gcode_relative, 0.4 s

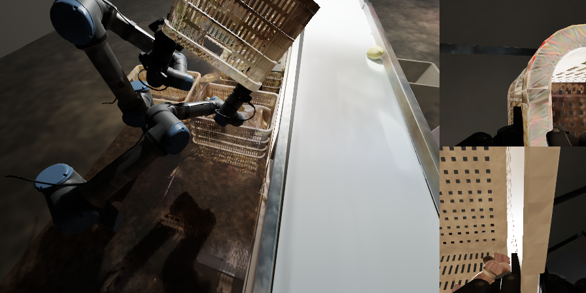R 600 416 638, 44 60 67, 86 -8 -50, 14. L 317 197 877, 49 -8 87, 86 -8 -50, 14. Camera 670 -434 1122, -18 59 -79, 95 30 0

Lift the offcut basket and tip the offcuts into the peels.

T1 G91 G1 X2.7 Y-21.6 Z8.7 A6.7 B1.0 C-1.6 S0.0
T2 G91 G1 X0.9 Y-38.2 Z-10.6 A6.4 B1.5 C-1.6 S0.3
